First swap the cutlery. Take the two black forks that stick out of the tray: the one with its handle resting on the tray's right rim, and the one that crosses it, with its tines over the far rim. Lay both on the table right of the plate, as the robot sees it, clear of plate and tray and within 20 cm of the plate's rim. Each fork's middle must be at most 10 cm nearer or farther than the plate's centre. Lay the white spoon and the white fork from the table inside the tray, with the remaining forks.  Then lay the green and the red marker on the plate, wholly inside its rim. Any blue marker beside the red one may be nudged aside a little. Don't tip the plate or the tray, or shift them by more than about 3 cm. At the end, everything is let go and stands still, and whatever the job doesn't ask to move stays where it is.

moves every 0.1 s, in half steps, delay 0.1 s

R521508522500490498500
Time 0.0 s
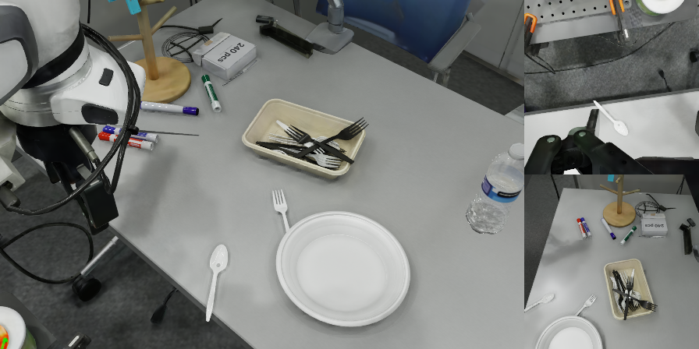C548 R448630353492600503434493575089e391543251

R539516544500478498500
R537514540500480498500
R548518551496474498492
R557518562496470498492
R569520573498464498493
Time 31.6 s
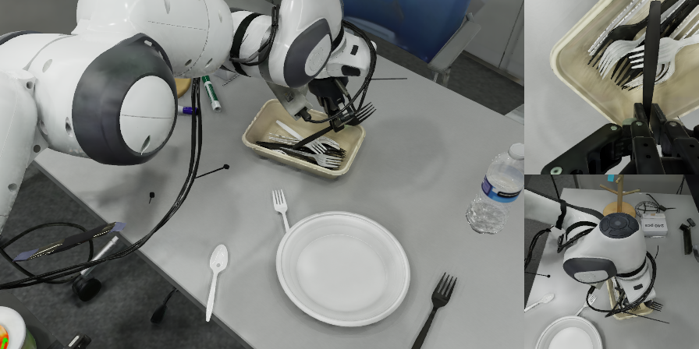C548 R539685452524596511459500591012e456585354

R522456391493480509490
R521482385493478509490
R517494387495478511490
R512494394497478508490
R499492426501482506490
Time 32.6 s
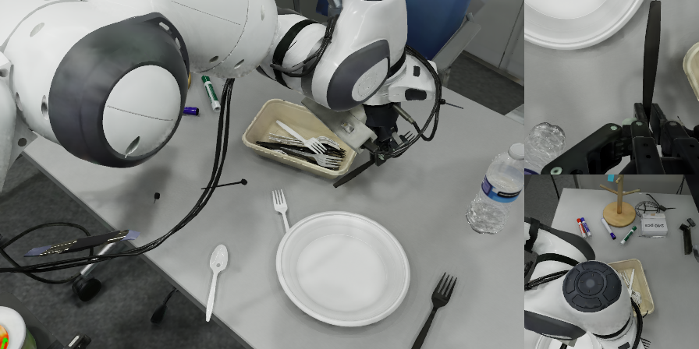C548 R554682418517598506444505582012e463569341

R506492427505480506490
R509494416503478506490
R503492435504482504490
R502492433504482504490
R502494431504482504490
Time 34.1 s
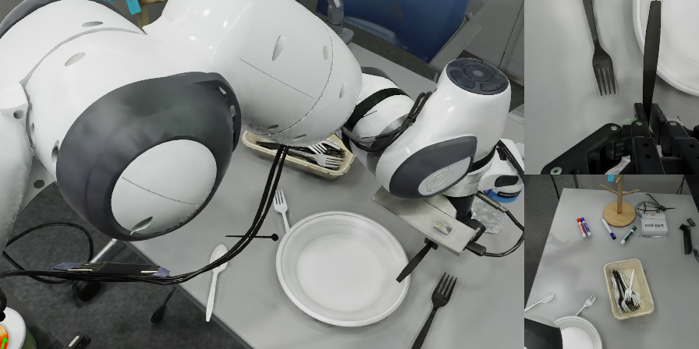C548 R571687378509599505426503567012e474564325

R506502443506482501490
R508504443506482501490
R513508434504480502490
R508504449504484502490
R510514448504482502490
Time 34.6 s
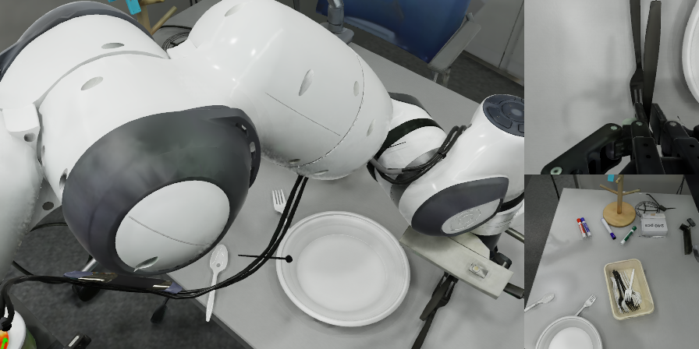C548 R576689365507600505421503562012e478565319

R512524446504480504490
R512530448504478504490
R513548458504484504490
R513556476506488501490
R513558494506492499490
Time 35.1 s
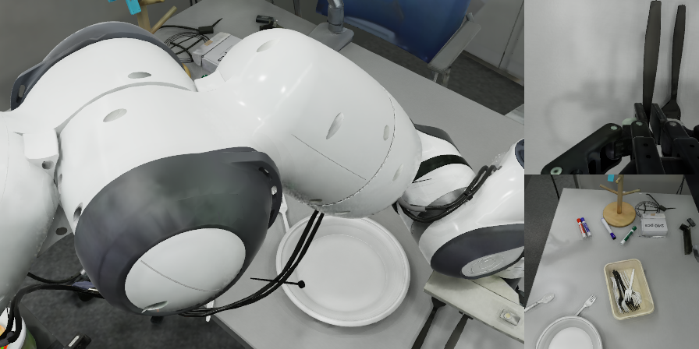C548 R579695353504600504417501556012e482567315

R511544509506492497490
R510538515508492497490
R508532519508494497490
R508528517508494497490
R508520515508494497490
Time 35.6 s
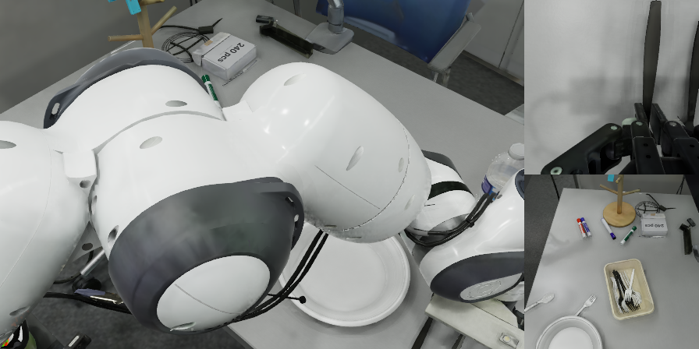C548 R580703352503600504416500555012e485572315

R506518515508494497490
R506516513507496495490
R506516513507496495490
R504514514506496495490
R499508512506494497490
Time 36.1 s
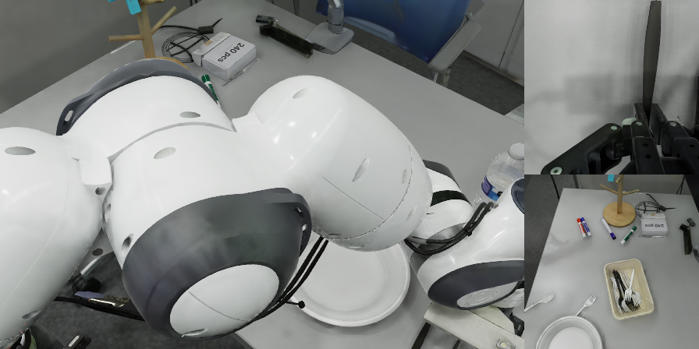C548 R580707352503600505416500555012e486574315

R495502511506494497490
R495500511506494497490
R495500511506496497490
R495500511506496497490
R495500513506496497490
R495500513506496497490
R495500511506496497490
R495500509506496497490
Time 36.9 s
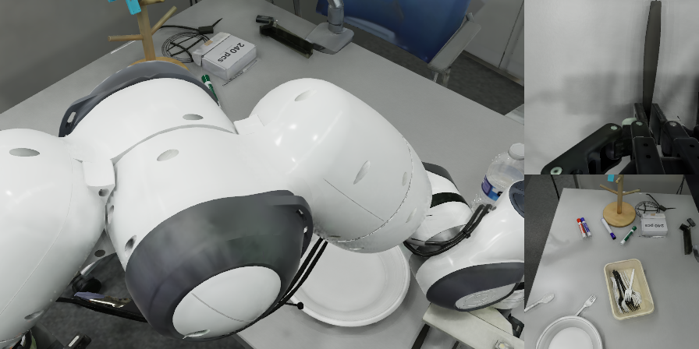C548 R580707353504600505416500554012e487575315

R496500502504496498490
R496498500
R494498501
R494498499
R494498499500500500522
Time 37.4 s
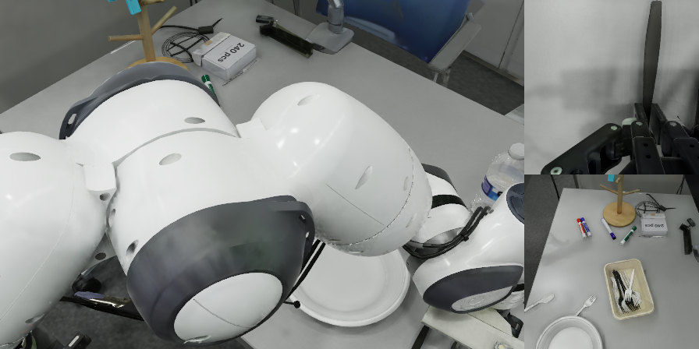C548 R581707354505600507415500553012e487575315

R494498499500500500522
R494498499500500502522
R498496498500500500512
R502492500
R502492500
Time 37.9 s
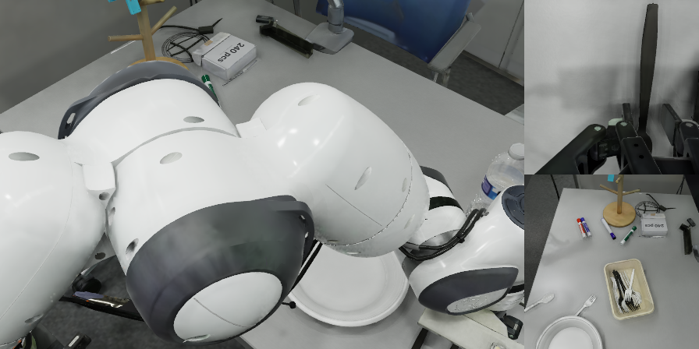C548 R580708354505600507415500553034e487575315

R502492498
R500494498
hold
hold
hold
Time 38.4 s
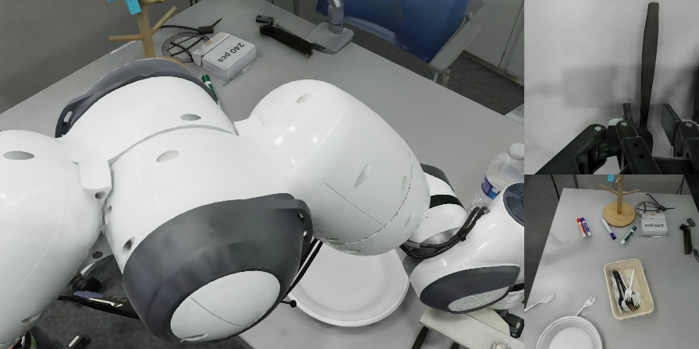C548 R580707354505600508415501553033e486573315

hold
R494472497
R489444493
R465410496500498502500
R440386501498496502500
R414402508496492504500
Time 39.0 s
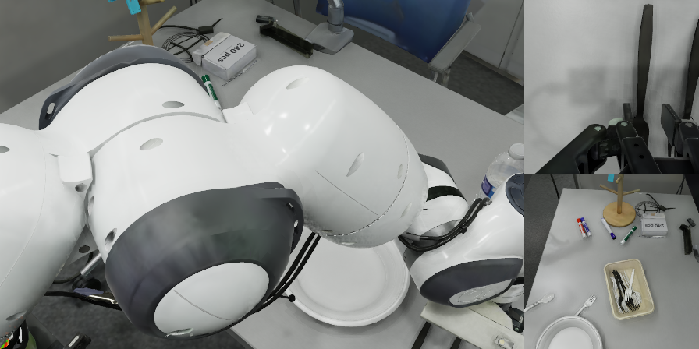C548 R578698354506599508415501553033e483568314

R397428516494488503500
R391456519494484503500
R389476517492484503500
R395484514492486501500
R403484513494486499500
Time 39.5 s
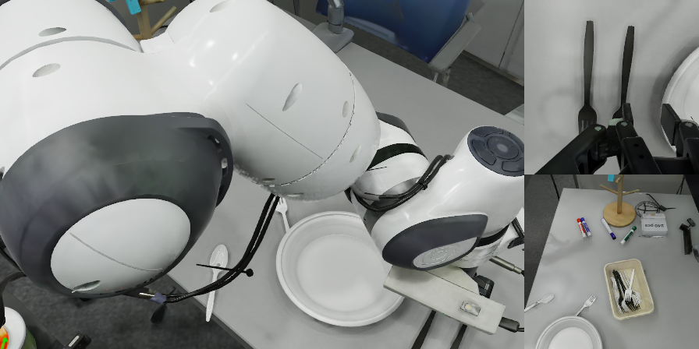C548 R560688358502600507411498546033e472555312

R432488506496490496500
R434486508495492494500
R431486510495492494500
R419486515496490496500
R437486515496494496500
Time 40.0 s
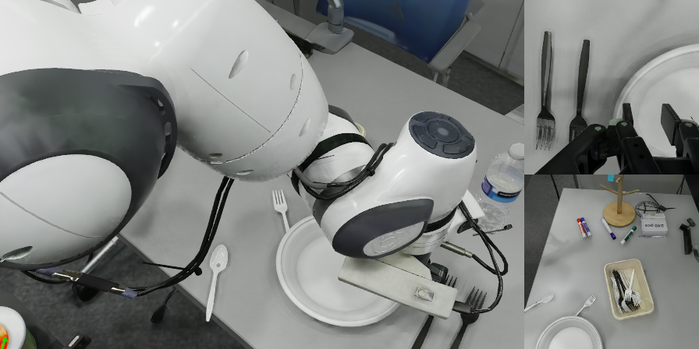C548 R543687361501600506408498538033e464548312

R435486515496494496500
R433486516495492494500
R422488519495492494500
R441490515495494494500
R438490517498494496500
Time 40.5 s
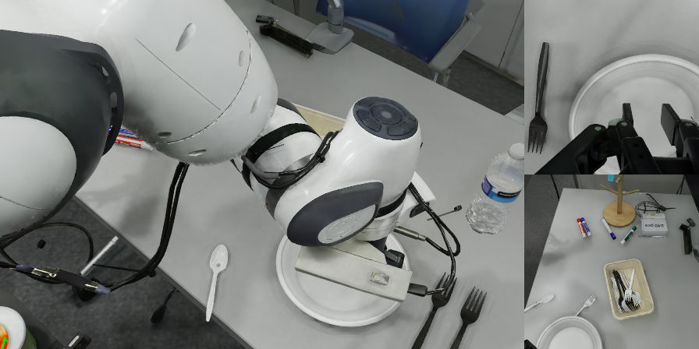C548 R529686365500600504405499532033e457543311

R434490518498494496500
R424492521498492496500
R444492519497494494500
R440492521497494494500
R436494521498494496500
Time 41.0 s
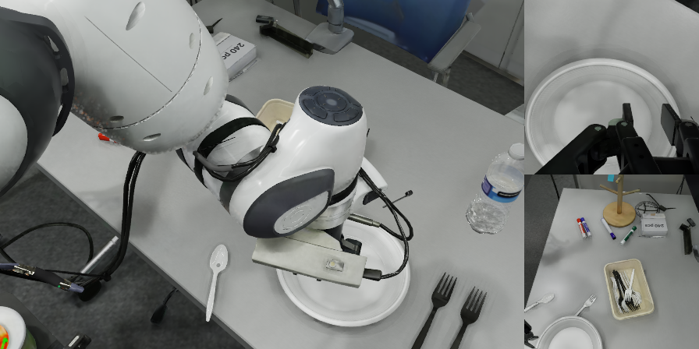C548 R517686367500600503404499526033e452540311

R426496523498492496500
R446494520498496496500
R442496521497494494500
R438496523497494494500
R427498527498492496500
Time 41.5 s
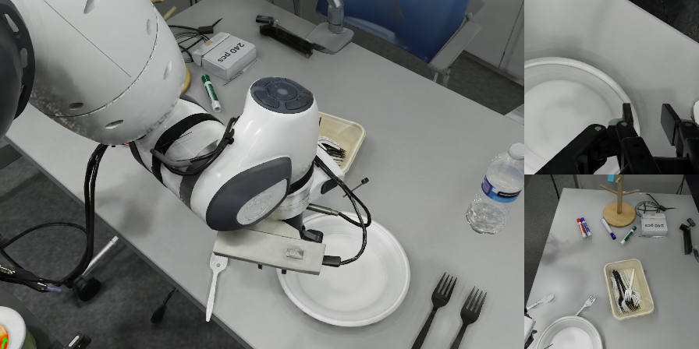C548 R503686370499600501402499521033e447538311

R444496523500494496500
R448498522500494496500
R454498521500496496500
R456498521500496496500
R460498523
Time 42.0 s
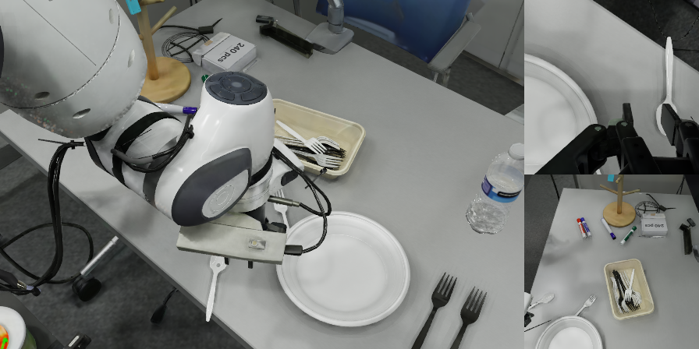C548 R490687373498600500401498515033e443537311

R468498522499498494500
R480496518
R486496516
R490496515502500496500
R490496517
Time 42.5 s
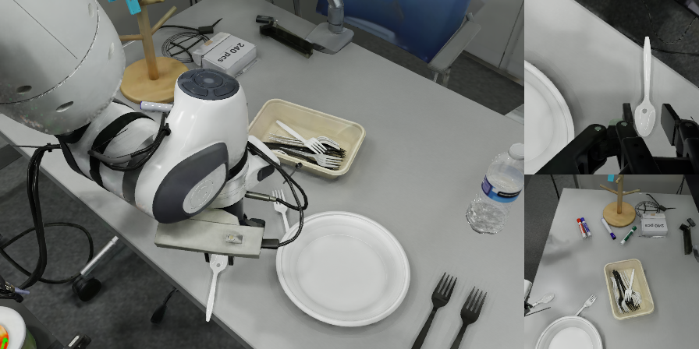C548 R484688374498600499401498513033e441536311

R490496517
R488496519502500496500
R490494519
R494494517
R500494516
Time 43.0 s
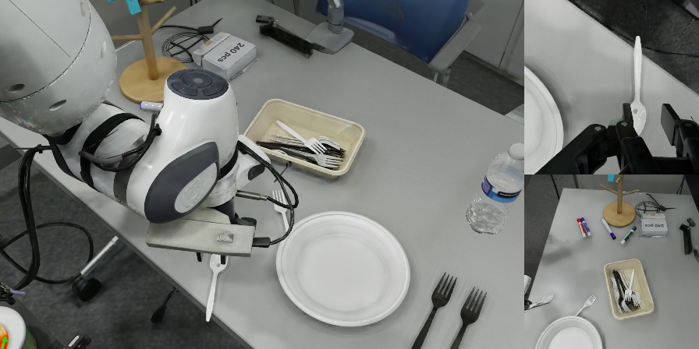C548 R481688375498600499401498511033e440536311

R506494513
R508494513
R508494515
R508494515
R506494513
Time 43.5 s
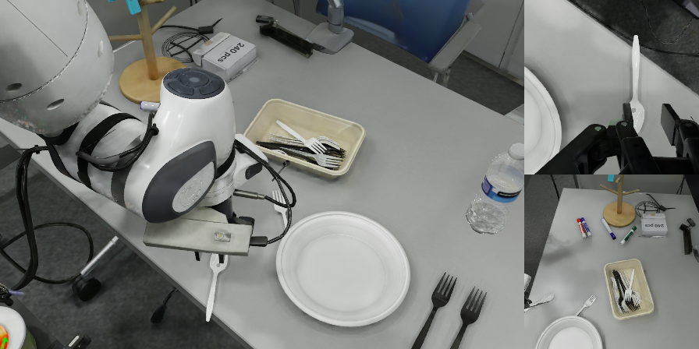C548 R481688376499600500401499512033e440536311

R505496509
R505498507
R505500506
R504500504
R504502502
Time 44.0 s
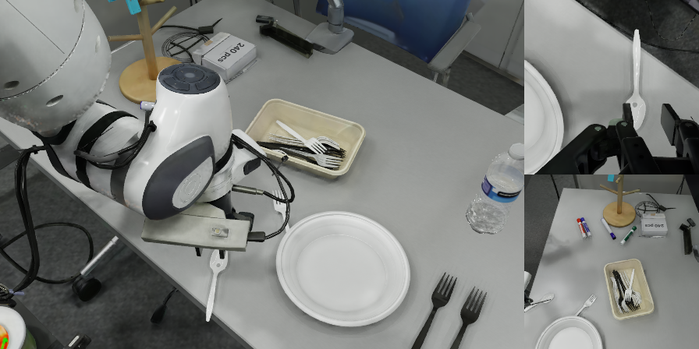C548 R481687377500600500401500512033e440536311

R502502500
R502504498
R500504498
R500504498
R500504500
R500504500
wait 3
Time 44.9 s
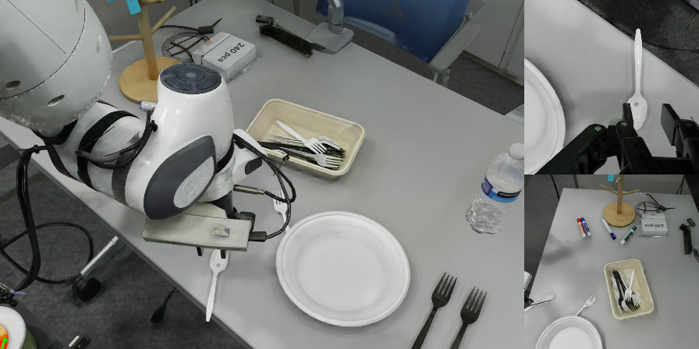C548 R482688377500600500401500513033e440536311

hold
hold
hold
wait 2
R499526490500496500500
R498552484
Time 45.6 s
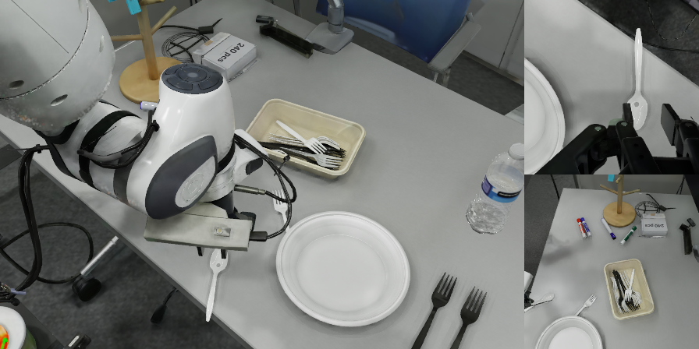C548 R482688377500600500401500512033e441537313

R498572482
R498580486
R497576490
R498558496
R498544502
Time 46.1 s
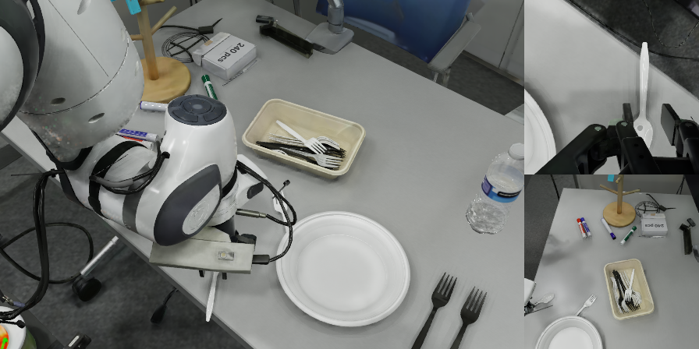C548 R481700373499600498401499510033e446541319

R501534506
R501526510
R501522510
R501520510
R501520510
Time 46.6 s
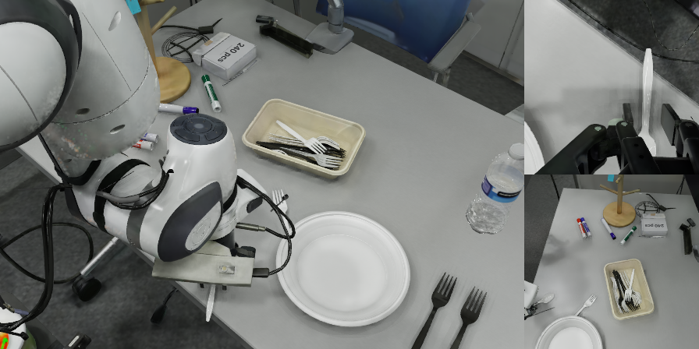C548 R481706373499600498400499509033e450545323

R501518508
R498512504
R496506500
R496502502
R496500502
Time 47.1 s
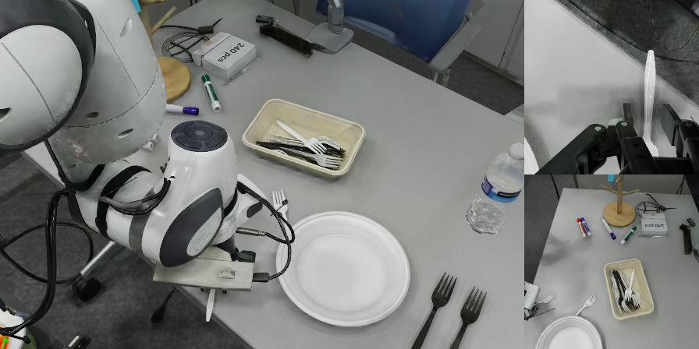C548 R481708373499600498400499509033e451546324

R496500502
R496500502
R496500502
R496500502
R494500501
R494498499
R496498498
